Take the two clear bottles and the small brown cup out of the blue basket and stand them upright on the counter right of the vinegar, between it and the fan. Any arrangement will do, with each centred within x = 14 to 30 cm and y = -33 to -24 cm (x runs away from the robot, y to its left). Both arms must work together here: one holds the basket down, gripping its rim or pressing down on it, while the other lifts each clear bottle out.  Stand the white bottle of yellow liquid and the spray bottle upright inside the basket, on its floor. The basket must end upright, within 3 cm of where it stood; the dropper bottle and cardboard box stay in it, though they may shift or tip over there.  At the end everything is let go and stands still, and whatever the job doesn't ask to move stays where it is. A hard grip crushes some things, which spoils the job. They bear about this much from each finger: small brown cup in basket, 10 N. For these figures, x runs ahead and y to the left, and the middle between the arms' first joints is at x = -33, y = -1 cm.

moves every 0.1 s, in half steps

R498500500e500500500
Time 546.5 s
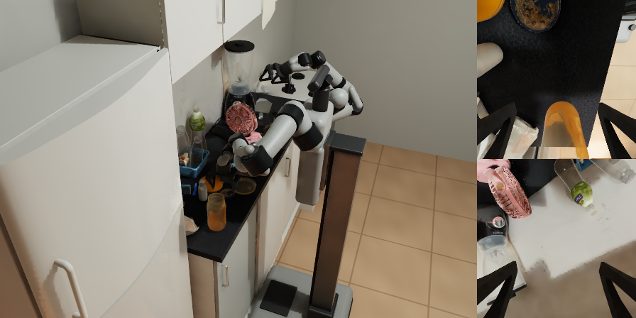C534 R530706709427562529437457435089e630733702 L484781606500600499593500464089e513694535

R494500502e496500504 L498502496
R488502505500498500500e492500508 L498502494
R480502507498496500500e489498513
R474502507e485496517
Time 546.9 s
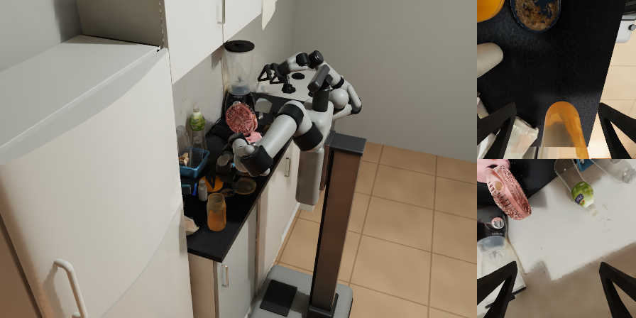C534 R528707711428563528437457435089e628733703 L484781606500600499593500464089e513694535

R466504508498494502500e481496519
R460506506498492502500e477494523
R456506504500490502500e473492525
R454506504502490502500e471490528
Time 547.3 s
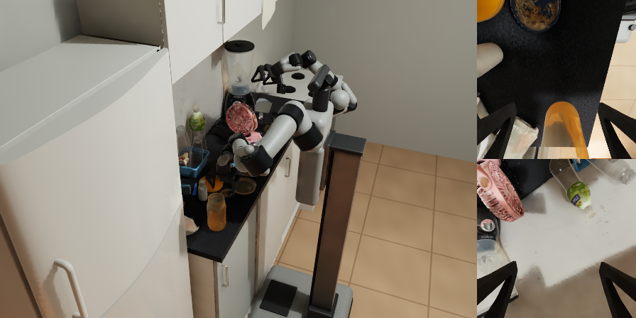C534 R520709713426563524440456433089e624732708 L484781606500600499593500464089e513694535

R450508503502490500500e468486530
R446510499502488498500e466482532
R444510495502486498500e464480532
R444512493504486498500e464478530
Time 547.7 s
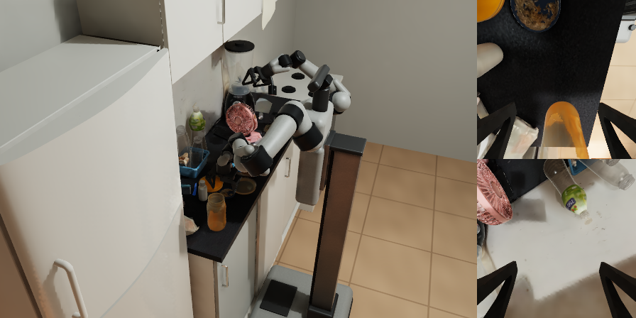C534 R509713714427565518444457429089e617728714 L484781606500600499593500464089e513694535

R443514489506486498500e464476530
R443516485508486498500e463472528
R445516483508484496500e463468528
R447516481508484496500e463464526
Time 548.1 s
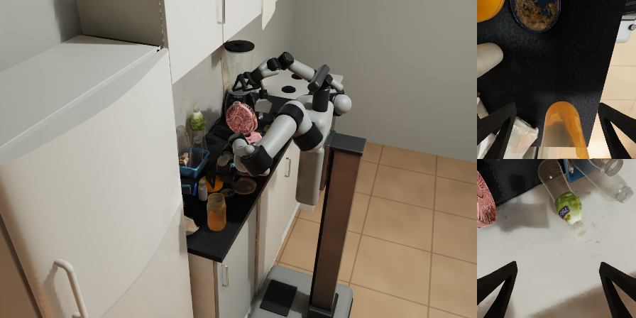C534 R497719712428568514449462422089e610723719 L484781606500600499593500464089e513694535

R453518478510484495500e465462524
R457520474510484495500e469460520
R463522474512484493500e471458518
R469522476512484493500e473456515
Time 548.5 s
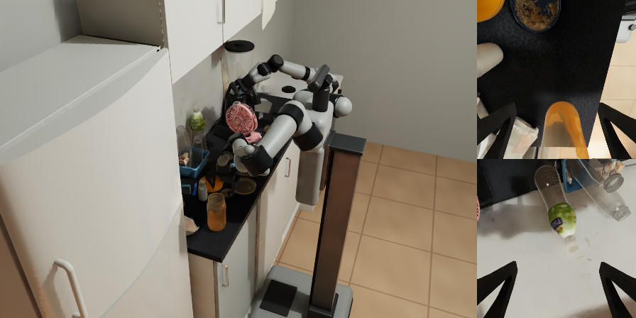C534 R489726708431572511456470415089e604716723 L484781606500600499593500464089e513694535

R473522475512484493500e475456513
R479526475512484493500e478456509
R487524475512484493500e482454507
R493522478512486493500e486454505
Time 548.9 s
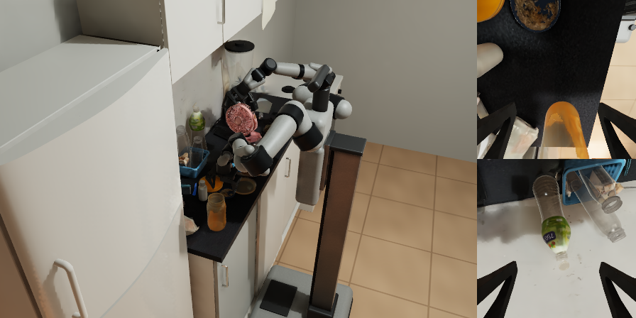C534 R486734703435575509464480409089e599708725 L484781606500600499593500464089e513694535

R497526480512486491500e488456503
R501524482512486491500e490458501
R505518484512486493500e494458498
R511518483510486495500e500460496
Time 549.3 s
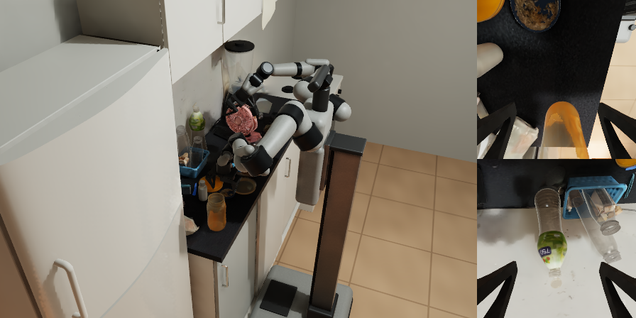C534 R487741700439579509471489405089e598700725 L484781606500600499593500464089e513694535

R515522485510488493500e502464496
R517522489508490494500e502466494
R515516489508490496500e504468494
R516512491508492496500e504470494
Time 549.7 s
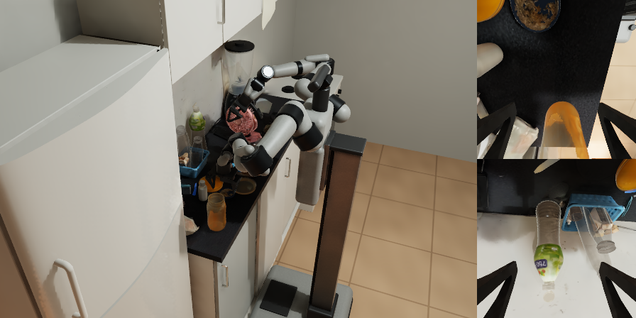C534 R491747698443582510477496403089e598694724 L484781606500600499593500464089e513694535

R518514491504494494500e504476494
R514506493504494498500e506478494
R512504495504494498500e506480494
R512506493502494498500e504486496
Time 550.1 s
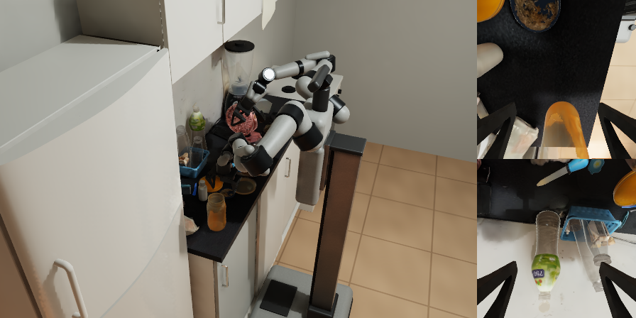C534 R494750697446584510481499402089e599690723 L484781606500600499593500464089e513694535

R506500496e504490496
R504500498e502494498
Re500498500
R496494498
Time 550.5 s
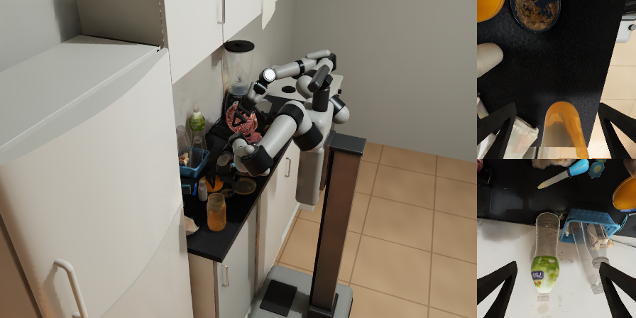C534 R495750697446584510482500402089e599688722 L484781606500600499593500464089e513694535

R498496498
R498496498
hold
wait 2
R485502489 L484492509498508504500
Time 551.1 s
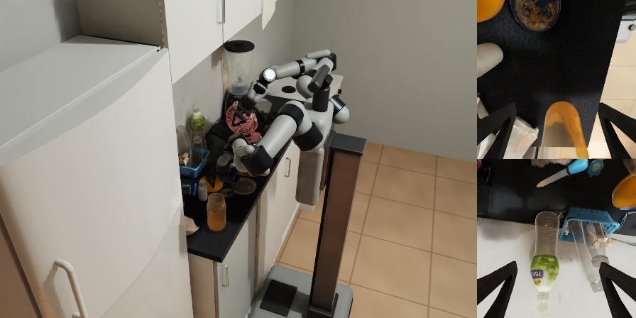C534 R494750696445583509483499402089e598690722 L484781606499600499593500463089e513694536

R471502477502504500500 L467486520496518508500
R440506457502510504492 L438476533493538520486
R417506440500512508492 L426472544491554528486
R402504423499514512488e391606490 L425470550492560532482e486474533
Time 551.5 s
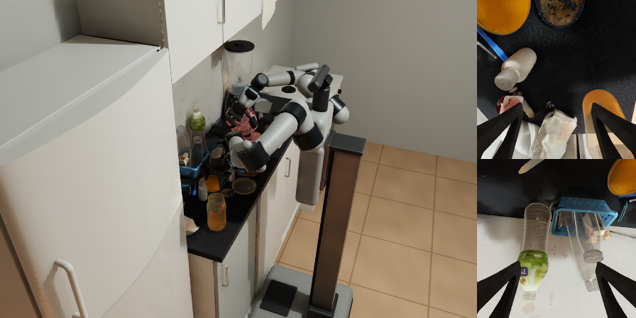C534 R482752687444581514475500403079e585707724 L472776613483599497577511437072e510692539

R396500421499516514492e386588472 L428474548490560533490e488474531
R406492433501514514491 L435480553490562535484
R419494442501512510500 L439484557492564536490
R446498461500508504500 L453498559490564533484
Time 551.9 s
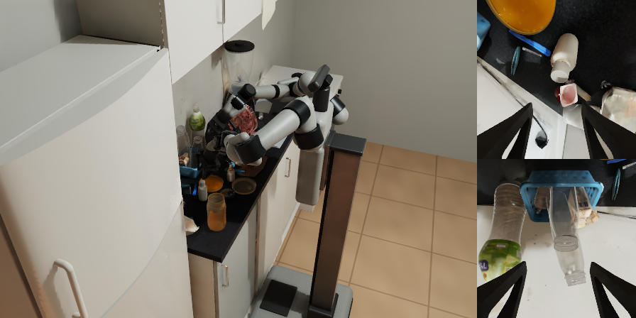C534 R465752674439577519467497406068e567720718 L459773623460591504537520409050e508689545

R464500470e459504480 L457504560490562533490
R482498491e482486493 L464508570490562535484
R492498502 L472512574490564533490
R496498506 L478522579490564533484
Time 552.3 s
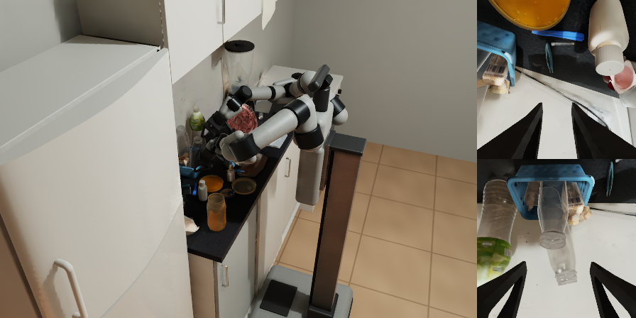C534 R462751671439577520466497406068e563720716 L452774637443580519489516402029e503692552

R498502504 L476524583492564532489
R498502504 L485532587491560528486
R500502504e502484504 L489534587491554526492
Re502482504 L498530568495536516494
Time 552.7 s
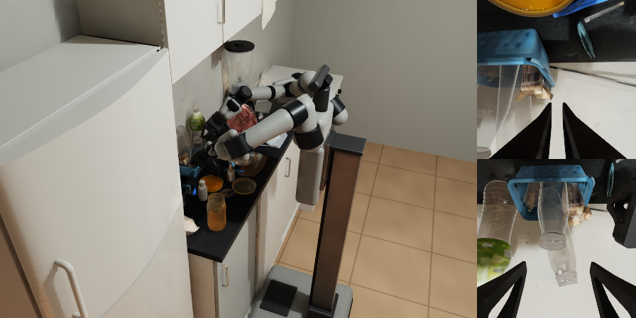C534 R462752671439577520466498406068e563719716 L447779653439569538450503414011e499696561

L503524550496522508500
L503512526498512504500
L500506508
L502502502
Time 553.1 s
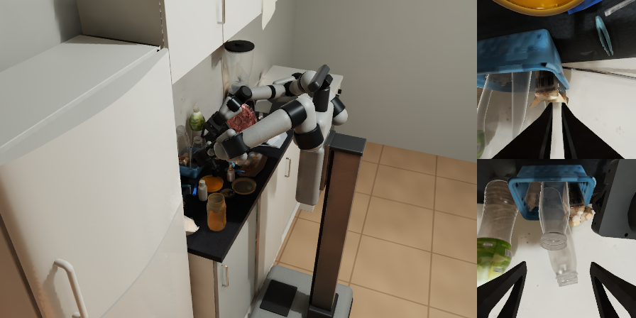C534 R462752672439577520466498406068e563718716 L447781658439568542444501417009e497699565

hold
hold
hold
hold
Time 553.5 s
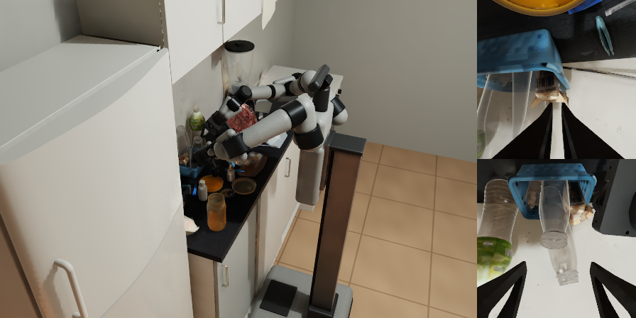C534 R462752672439577520466498406068e563718716 L447781658440568542443501418009e497699565

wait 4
L498512500
L496524502
L496532502
L498530504
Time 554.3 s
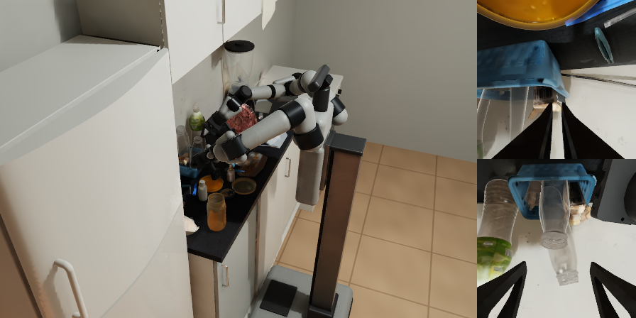C534 R462752672439577520466498406068e563718716 L447786658440568542443500418009e497701566

L498522504
L498516504
L498514502
L496516502
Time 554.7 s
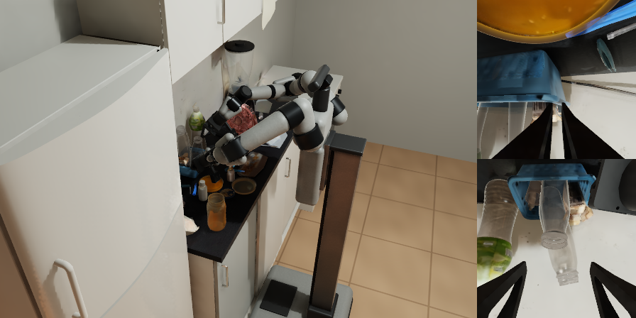C534 R462752672439577520466498406068e563718716 L446789658440568542443500418009e496704567

L496518502
L500520500
L502520498
L506518496
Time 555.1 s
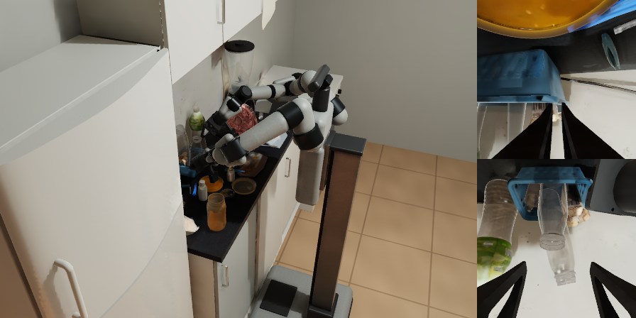C534 R462752672439577520466498406068e563718716 L445790660439566543443500418009e496705568

L508516494
L508516492
L508516492
L508514492
L508514492
L508514494
L510512493
L508512494
L510512495
L510512495
L510510493
R490512507500500502500 L510510495
R481524515 L510510495
R473538519502500500500 L508510496
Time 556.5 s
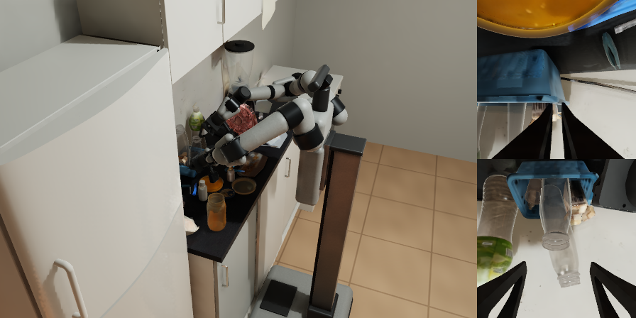C534 R458754675438575522465498407068e562719716 L445789660439566543443500418009e496705569

R471546518502496500500 L508510496
R469548512 L510510495
R468550508 L510510495
R474542501 L508510496
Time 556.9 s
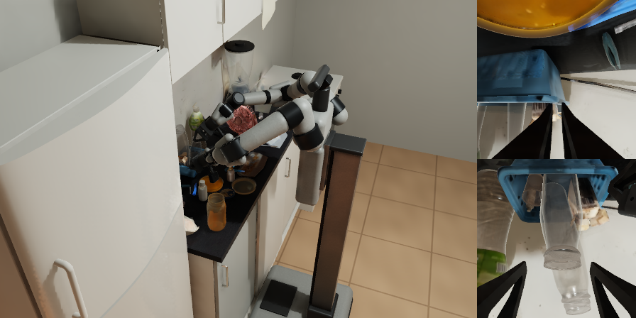C534 R452762679437575522465498406068e559723714 L445789660439566543443500418009e496705569

R482534497 L508510496
R490518497500498498495 L510508495
R498510494500498498495 L510508495
R502504494500498500492 L508510494
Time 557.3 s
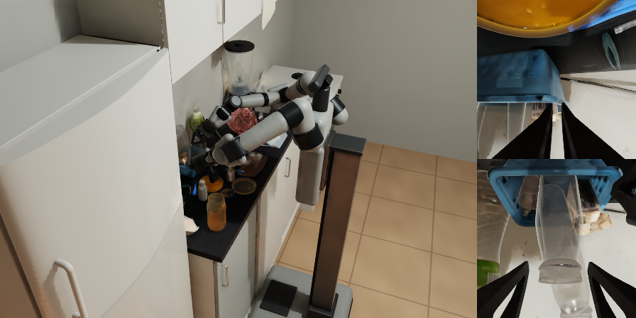C534 R449765679438575522465498406062e558724712 L445789660439566543443501418009e496705569

R504504496500498500492 L506510494
R504504496500498498492 L506508494
R502506496500500498492 L506508496
R502502496500500500492 L506508494
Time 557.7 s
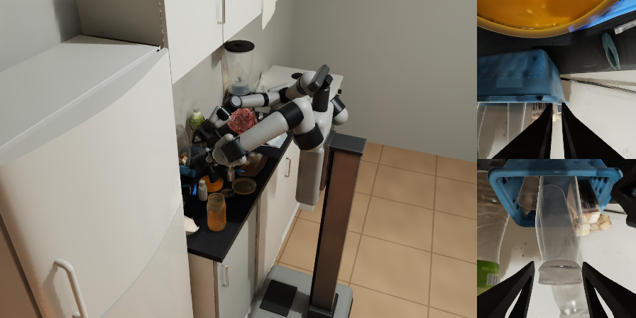C534 R450765679438575521466498406049e558725712 L445789660439566543443501418009e496705569

R502500498500500500492 L508508496
R502502500500500500492 L506508494
R500500500500500500492 L504508494
R500500500500500500492 L506508494
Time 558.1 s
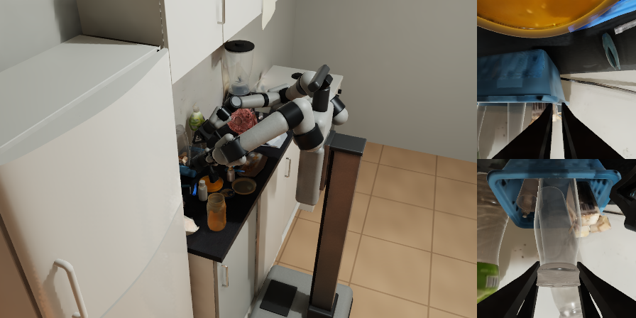C534 R450766679438575521466498406039e558725712 L445789660439566543443501418009e496705569

R500500502500500500492 L506508494
R500500500500500500495 L506508494
R502482500500500500495 L506508494
R502466500500500500506 L506508494
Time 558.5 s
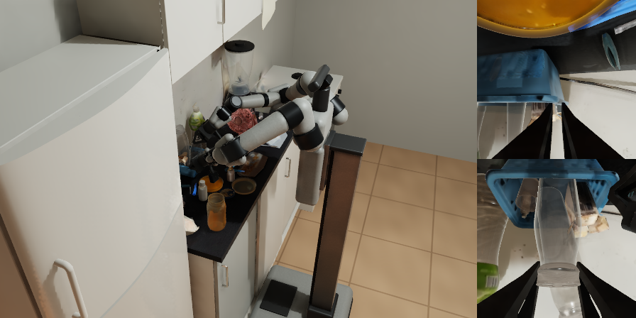C534 R450765678438576520466498406038e558724712 L445789660439566543443501418009e496705569

R504448500 L504508494
R502434502 L504506494
R500428506 L506506494
R500432506 L506506494
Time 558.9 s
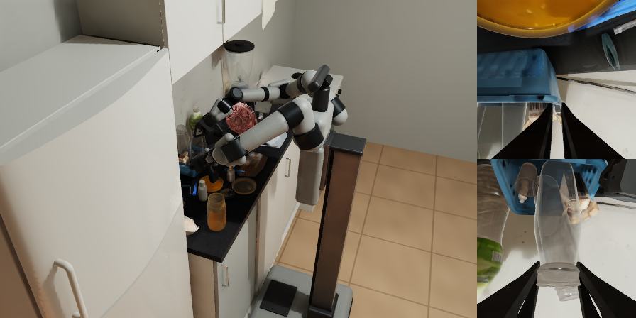C534 R451755677439576520466497406038e558719714 L445789659439566543443501418009e496705568

R511440511 L504506494
R519448515 L504506496
R546456540 L504506496
R569456560504504500500 L504506496
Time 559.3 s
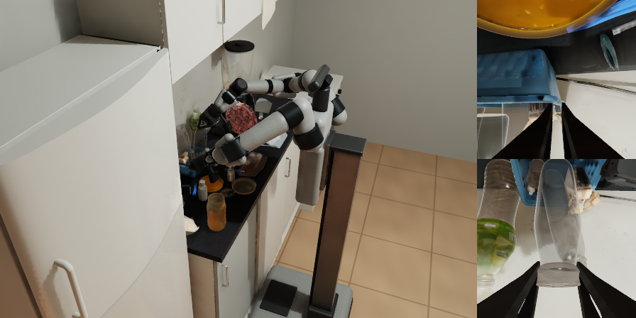C534 R458745681438576520467498406038e564712718 L445790659439567543443501418009e496705568

R583464590504506500500 L506506496
R586472606502508500500 L504506496
R575492624500508498500 L504506496
R561506631500508498500 L504506496
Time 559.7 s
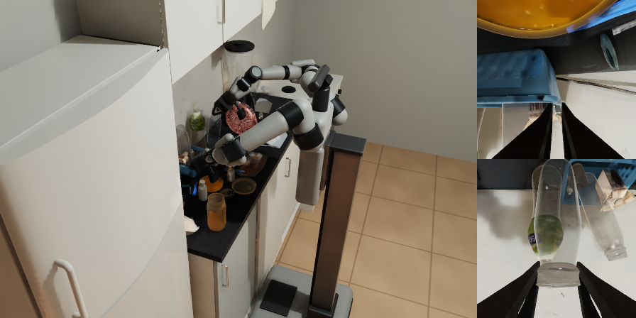C534 R473740701438576522464498407038e584700724 L445790659439567543443501418009e496705568

R543524636502508498500 L506506496
R533536636502506498500 L506506496
R523558627500506498500 L504506496
R520572615 L504504496
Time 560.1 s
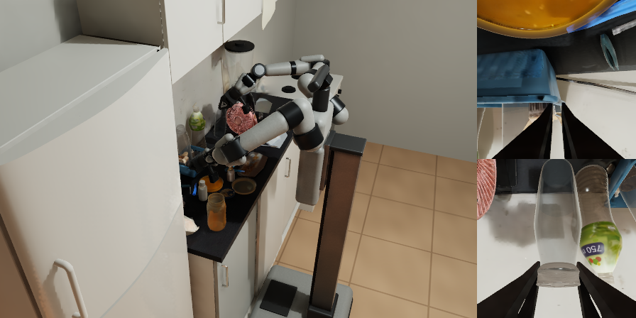C534 R479748727440576525460499408038e593696724 L445790659439567543443501418009e496705568

R514582577500504498500 L506506496
R512582547 L506506496
R503564520 L504504496
R498550502 L504506496
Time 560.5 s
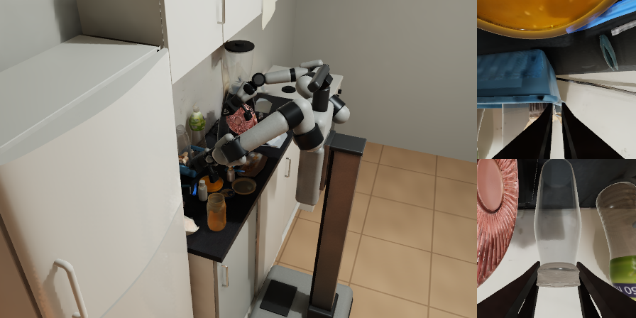C534 R481763736441576527459500409038e593702724 L445790659439567543443501418009e496705568

R496530500 L504504498
R496520498 L504504498
R496506502 L504504498
L504504498
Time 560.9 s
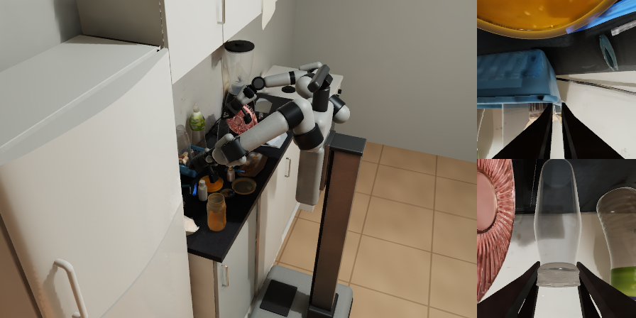C534 R481766736441576527459500409038e593704725 L445790659439567543443501418009e496705568

L504504498
L504504498
L504504498
L504504498
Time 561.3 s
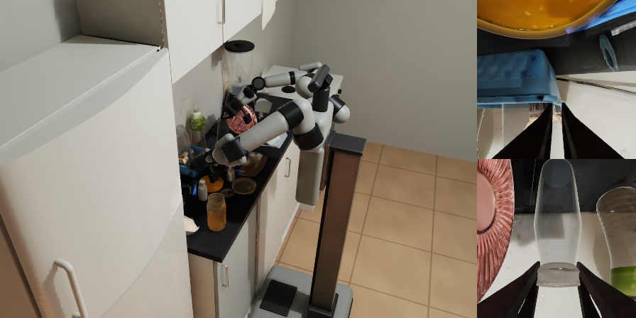C534 R481766736441576526459499409038e593704725 L445790659439567543443501418009e496705568

L504504498
L504504498
R500500500500500500514 L504504498
R500500500500500500507 L504504498
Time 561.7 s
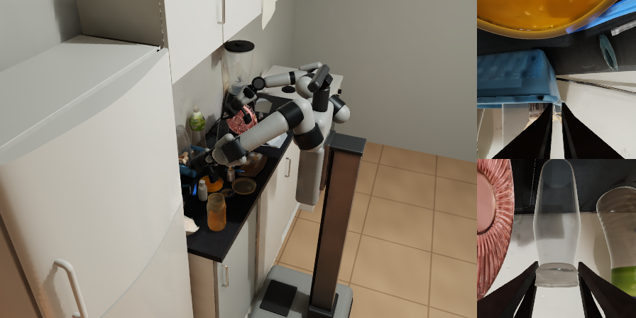C534 R481766736441576526459499409045e593704725 L445790659439567543443501418009e496705568

R500500500500500500521 L504502498
R500498500500500500516 L504502498
R510482495500500500510 L504502498
R522468491 L504504500
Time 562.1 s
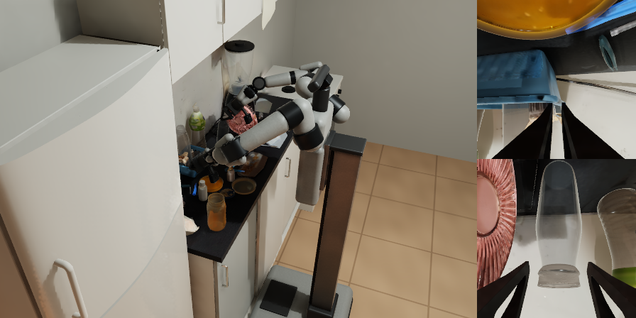C534 R482766736441577526458499409062e594703724 L445790659439567542443501418009e496705568

R523458483 L502502500
R517452479
R496440456504498500500
R479432435508498500500
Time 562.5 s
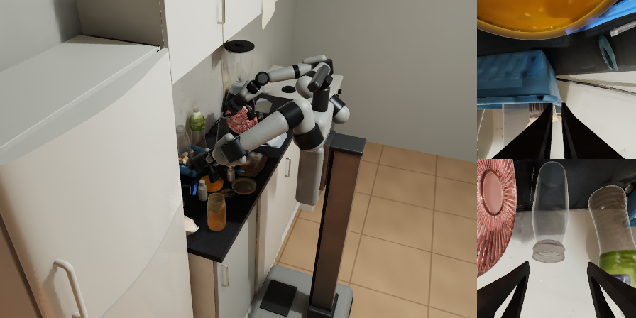C534 R484757730441576527458500409062e595696724 L445790659439567542443501418009e496705568

R455424408508496500500
R446426395508494500500
R434434385510492499500
R428442382512492499500
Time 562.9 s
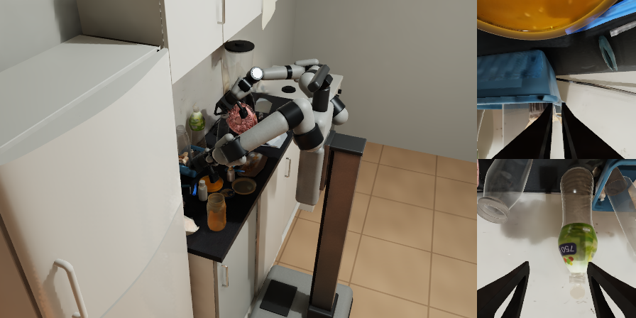C534 R473744710441575530461506408062e584701723 L445790659439567542443501418009e496705568

R418454382510492499500
R412462390510492499500
R408472389510492501505
R406480389510492501505
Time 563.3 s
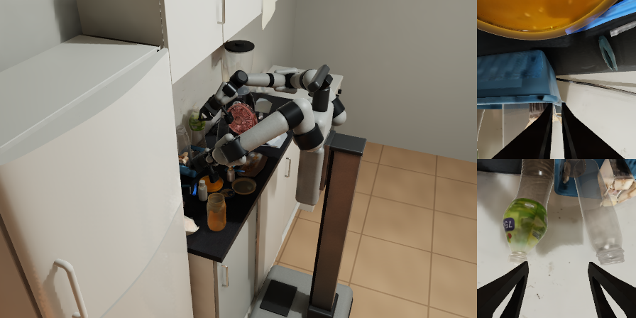C534 R456740688441574532464512407065e561709717 L445790659439567542443501418009e496705568

R417486406508494500500
R430486420508494502500e419484444
R451486446506496502500e448474461
R466486462
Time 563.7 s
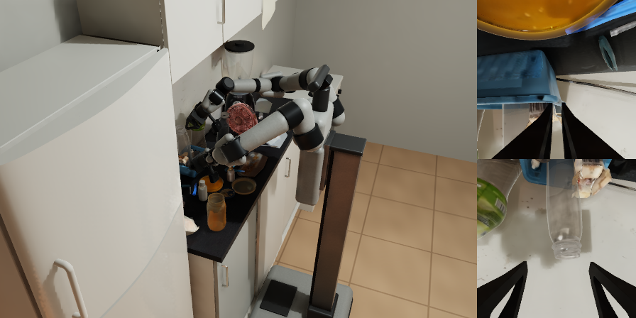C534 R444741675441574534467516407067e546708707 L445790659439567542443501418009e496705568

R481486481
R492490492
R496490500
R498490502 L502500500
R498490500
R498490500
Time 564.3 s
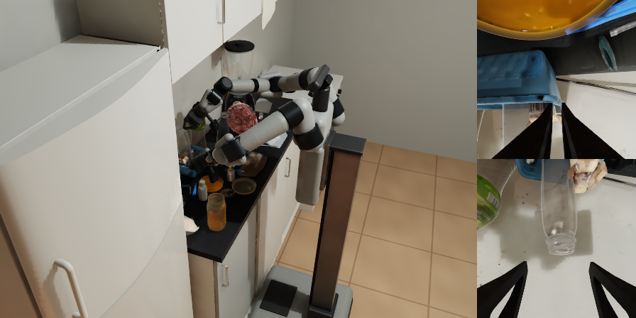C534 R442740673441573534467516407067e544708706 L445790659439567542443501418009e496705568

R500494498
hold
hold
R490508503504498500500
R480520505506496498500
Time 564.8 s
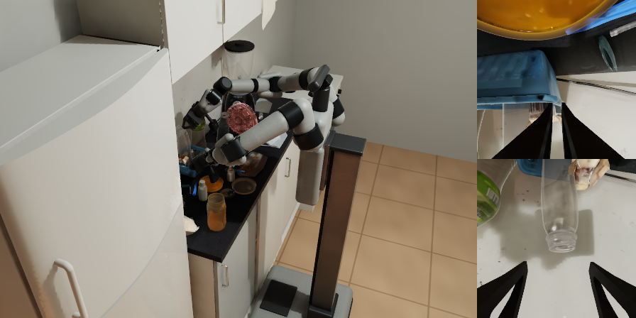C534 R441740674440572535467517407067e543708705 L445790659439567542443501418009e496705568

R472532505504494498500
R468538504504494498500
R470544506504496496500
R472548509
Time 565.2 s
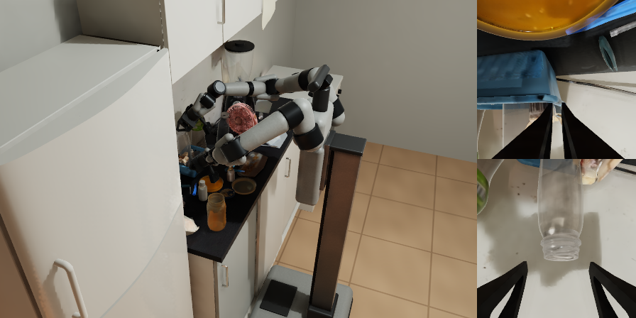C534 R434745677440571536468520407067e540709701 L445790659439567542443501418009e496705568

R480542507
R486534505
R494520498498496498495
R500512498498496498495
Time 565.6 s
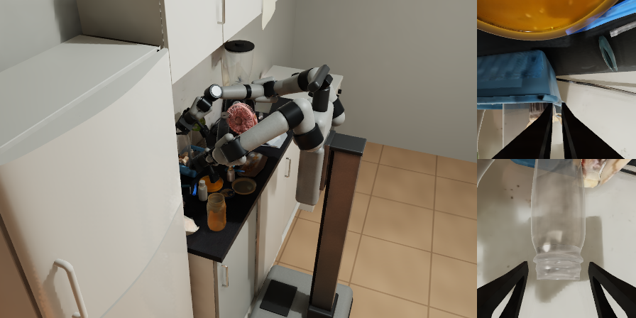C534 R431749678440572535469520407064e538711699 L445790659439567542443501418009e496705568

R504508498500498498492
R504508498500498498492
R504508500500500498492
R504508500500500498492
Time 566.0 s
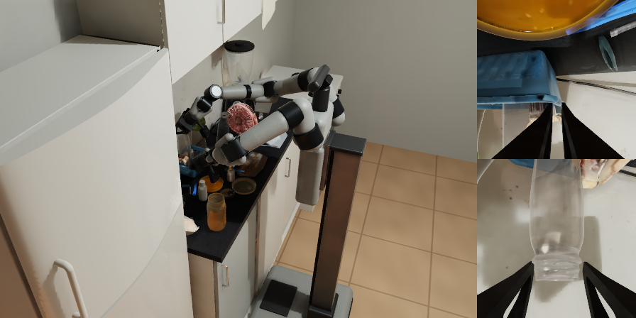C534 R431750678440572535470520407051e538711699 L445790659439567542443501418009e496705568

R502506500500500498492
R502504500500500500492
R502502500500500500492
R500502502500500500492
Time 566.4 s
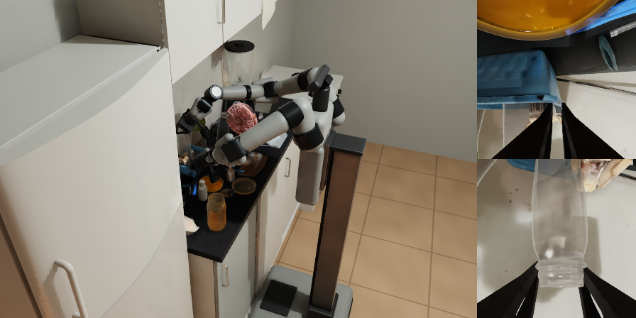C534 R431751678440572535470520407039e538712699 L445790659439567542443501418009e496705568

R498498502500500500492
R500498502500500500492
R500498498500500500493
R500500500500500500495
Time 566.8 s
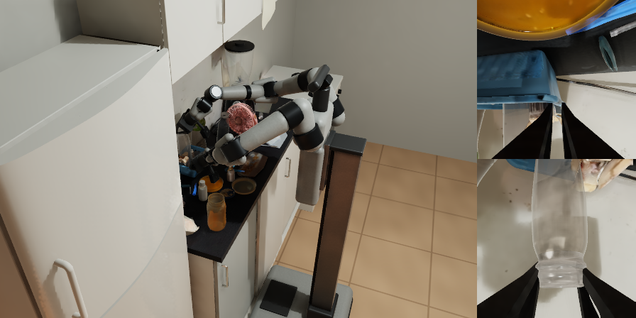C534 R431751678440572535470520407037e538711699 L445790659439567542443501418009e496705568

R498482498500500500495
R498464496500500500506
R498448494
R494432498
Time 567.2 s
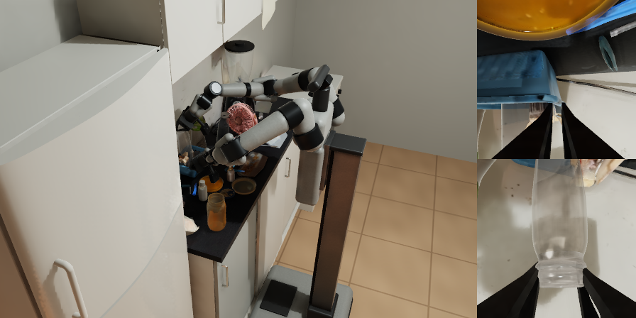C534 R431745677441573534471520406037e538709699 L445790659439567542443501418009e496705568

R496432496
R496436496
R506446500 L500498500
R514454501
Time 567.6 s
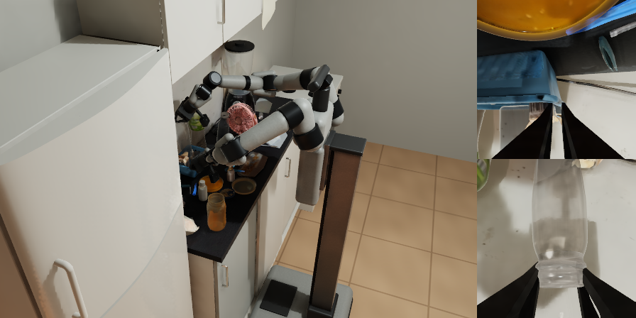C534 R432735676441573534470520406037e538703699 L445790659439567542443501418009e496704568

R533466512
R547470522
R570466534
R586462544
